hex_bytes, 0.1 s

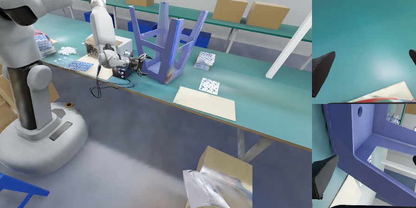R 1 474 845, 76 38 53, 22 -91 34, 98. L -1005 372 1483, 57 56 60, 73 -1 -69, 98. Camera 590, 5 69 72, 100 -8 0

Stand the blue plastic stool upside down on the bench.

8097FA8008058147F900B800800800800800800000
